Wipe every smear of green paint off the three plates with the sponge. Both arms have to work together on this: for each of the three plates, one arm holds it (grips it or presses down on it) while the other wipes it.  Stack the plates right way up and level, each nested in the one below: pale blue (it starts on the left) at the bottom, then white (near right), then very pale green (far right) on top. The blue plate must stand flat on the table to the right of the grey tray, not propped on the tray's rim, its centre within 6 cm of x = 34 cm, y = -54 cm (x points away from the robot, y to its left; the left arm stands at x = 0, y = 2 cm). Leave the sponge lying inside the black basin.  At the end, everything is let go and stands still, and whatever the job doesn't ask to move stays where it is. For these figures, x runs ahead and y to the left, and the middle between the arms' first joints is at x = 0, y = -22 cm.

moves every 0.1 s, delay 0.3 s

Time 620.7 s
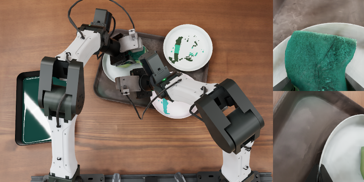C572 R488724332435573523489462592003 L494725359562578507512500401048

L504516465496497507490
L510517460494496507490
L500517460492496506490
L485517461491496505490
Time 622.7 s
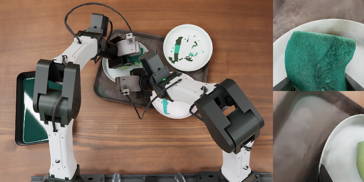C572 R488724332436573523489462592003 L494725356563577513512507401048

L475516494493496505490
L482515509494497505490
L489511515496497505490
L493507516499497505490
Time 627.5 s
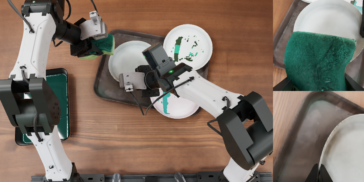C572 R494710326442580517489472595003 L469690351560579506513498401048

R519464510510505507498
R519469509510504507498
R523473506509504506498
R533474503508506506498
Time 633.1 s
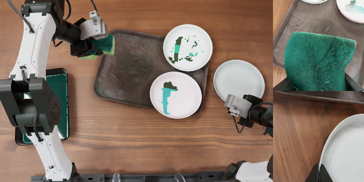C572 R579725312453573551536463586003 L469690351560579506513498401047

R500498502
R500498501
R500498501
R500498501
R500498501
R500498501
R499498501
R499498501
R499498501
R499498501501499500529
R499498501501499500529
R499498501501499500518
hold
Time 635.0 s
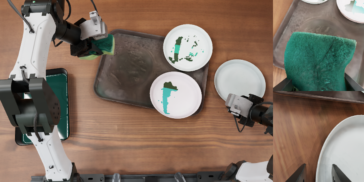C572 R580724313454573551536463586031 L469690350560579506513497401047

R501466504 L526486477503495501490
R491472499501495499500 L524490477502494501490
R479476492499490501500 L524496476501493501490
R477480492499489500500 L521497477500494501490
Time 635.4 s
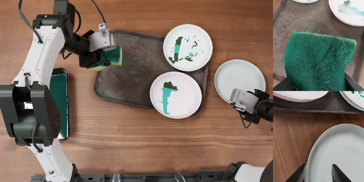C572 R581713314454573551536463586031 L476695343561579506514496401047

R472487492501486499500 L523496476500494501490
R466495489499483500500 L524497476501493501490
R469499489498485501500 L521496479501494501490
R468500488498484501507 L522497478500494501490
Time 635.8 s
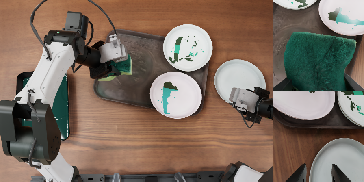C572 R575705311449573545529465589031 L484696334560579508518496402047

R465500486498482501507 L523498478501493501490
R469500487499484501500 L521498479501494502490
R469500487499484501500 L521497478501493502490
R466500485498484501500 L522498480502492501490
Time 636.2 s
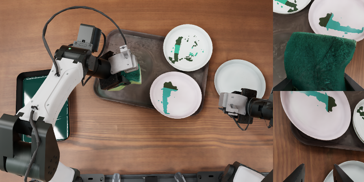C572 R564704307441573533513468594035 L491697326560579510521497402047

R468500485497485501500 L519499481501492501490
R472501486497487501505 L514498486500493501490
R476501488497489501505 L509497492501493501490
R479501490497490501500 L508496495502494501490
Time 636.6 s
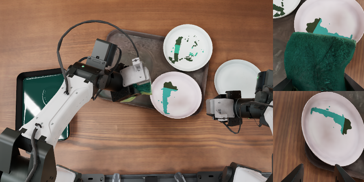C572 R553703303435573521495469595037 L500698318559580512524497403047

R482501491497492501500 L507495496503495501490
R485501493497494501500 L507494498503496500490
R490502496497497500500 L504493500504497500490
R492502496497498500500 L502493502504497500490
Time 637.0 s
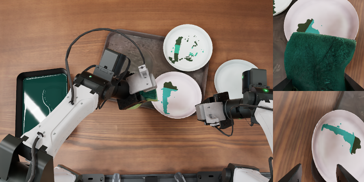C572 R546703299432573511483471594041 L503700313558581512527495404047

R492502496497498500500 L501492503504498500490
R491501496497497500500 L502492503504498500490
R490501496497497500500 L502492503504499500490
R490501496497497500500 L502492503504499500490
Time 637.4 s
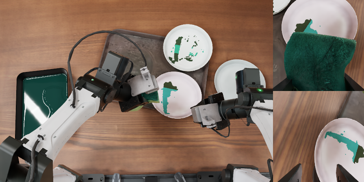C572 R543702297432573507478471593041 L504700312557581513529495405047

R492502497497498500500 L501493503503499500490
R495502499 L501495503
R497502500 L501497502
R498502500 L501498502
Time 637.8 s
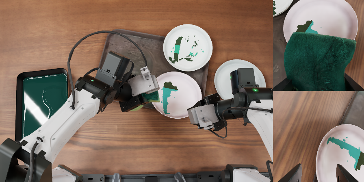C572 R540702296431573503474472592041 L504699312557581515530497405047

R498502500 L501498502
R499502499 L501498501
R499502500 L501498501
L501498501
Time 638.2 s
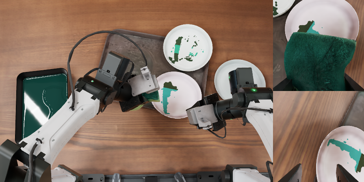C572 R539702296431573502474472593041 L504699313556581516531498405047

L501498501
L501498501
L501498501
L501498501
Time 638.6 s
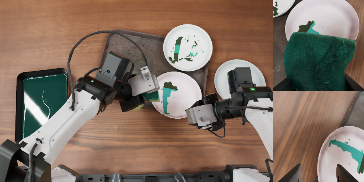C572 R539703296431573501474474593041 L504699313556581516531498405047

L501498501
L501498501
R500512502 L500498501
R499525504
R498534502498500501500
R497537493495500501500
R498528489494500501500
R497523489494500501494
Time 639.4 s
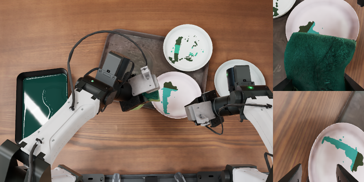C572 R539706300431573505474470592041 L504699313557581516531498405047

R497522491496500501494
R497522491495500500500
R498519488495500500500
R499516489495500500490
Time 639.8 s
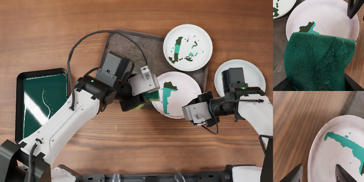C572 R538714301431572504474470592038 L504698313557581517531498405047

R500516489495501500490
R500516489496501500500
R499514488496500500500
R500511487495500500500
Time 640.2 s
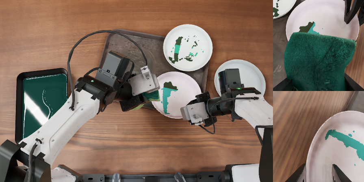C572 R537718302431572503474471592029 L504698313557581517531498405047

R500509487495500500500
R501506487496500500492
R501503487496500500492
R501503487496500500477
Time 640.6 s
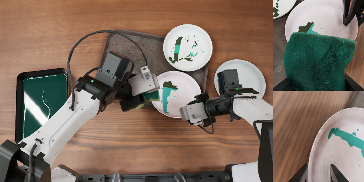C572 R537720302431572503474471592027 L504698313557581517531498405047

R501503489497500500480
R501503491
R501503491
R502503491
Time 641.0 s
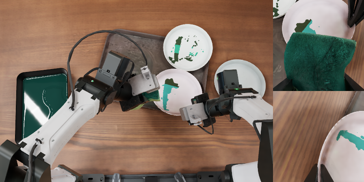C572 R537720302431572502474472592004 L504698313557581517531498405046

R502503491
R501503493
R501503495
R502503497
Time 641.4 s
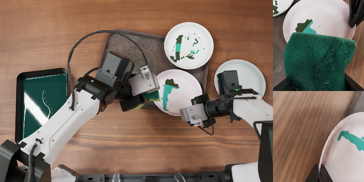C572 R537720301430572502474472592003 L504698313557581517531498405046

R502503498
R501503498
R501503497
R501503497
R501503498
R501503498
R501503498
R501503498
R501502498
R501502498
R501502498
R501502498
R501502499
R501502499
R501502499
R500502499
R500502499 L512505504499500501490
R501502499 L524510508498500502490
R501502499 L534518512497500504490
L536527513495498506490
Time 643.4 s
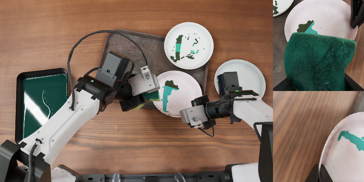C572 R537720300430572502473472592003 L505698313557581517530498405046

L535530514495497508490
L523523511496496506490
L522523512497496506490
L526524514497496507490
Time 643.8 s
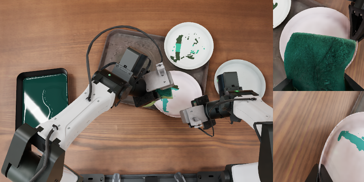C572 R537720300430572501473472592003 L516700316557581513527497404046

L534528516496497507490
L524527510496497507490
L519533508496497508490
L520537509496497508490
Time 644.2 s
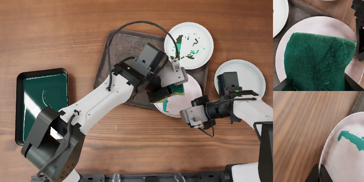C572 R537720300430572501473472592003 L526703320555583512527496404046

L519537508497497507490
L507546501497497507490
L498550498498497506490
L493550496498497505490
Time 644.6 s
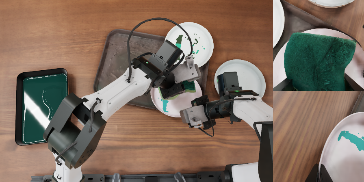C572 R537720300430572501473472592003 L535709323552585509528494404046

L487555489496498508490
L491548499495498508490
L496539511496498507490
L490529518498498506490
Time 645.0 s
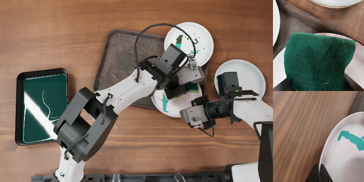C572 R537720300430572501473472592003 L538716325553584511528495404046

L481520520499499505490
L474515506500499504490
L475514490500500504490
L492515475498501504490
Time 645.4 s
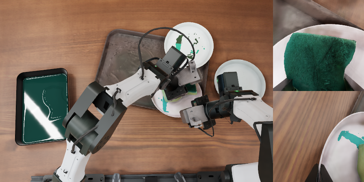C572 R537720300430571501473472592003 L538724327550586509529493405046

L507512470498501504490
L519513468498501504490
L523512466498499504490
L504512467498498504490
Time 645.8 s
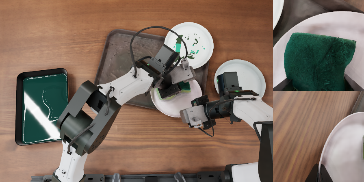C572 R537720300430571501473472592003 L534724327550586510530494405046

L486511469498497504490
L474512483497497504490
L473514497497498505490
L484516514498499505490
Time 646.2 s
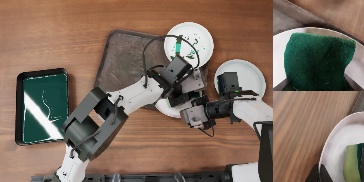C572 R537720300430572501473472592003 L541723319551586511528495404046

L493517524498499504490
L499518533499500504490
L501522533499501503490
L485521518498502504490
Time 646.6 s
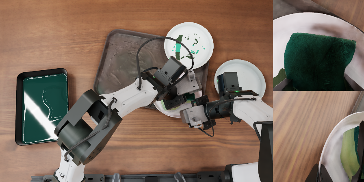C572 R537720300430571501474472592003 L537722319550586510531493405046

L471518505498502503490
L478515489499502503490
L488514475499501504490
L504512470499501504490
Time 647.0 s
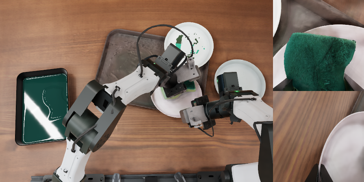C572 R537720300430571501474473593003 L537724329550586510531493405046

L515513469498500505490
L516512466498499505490
L511512464498498505490
L490512471498497504490
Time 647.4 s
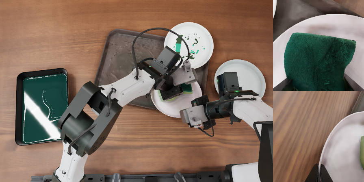C572 R537720300430571501474473593003 L536724325551586510529494404046

L471511479498497504490
L473514495497498504490
L483516513497499504490
L490513518498499504490
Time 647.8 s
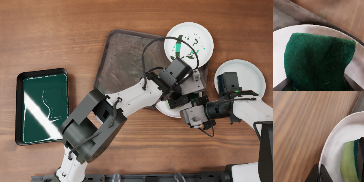C572 R537720300430571501474473593003 L540723318550586511529495404046

L498509517499501503490
L500498508499502503490
L500489504498502503490
L490473500500501501490
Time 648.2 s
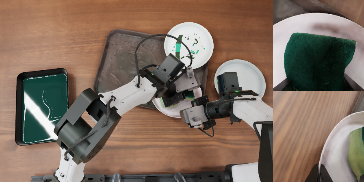C572 R537720300430571501474473593003 L536722321549586511532494405046

L482459499503501499490
L468447495505500496490
L461442491508500493490
L455450485506501494490
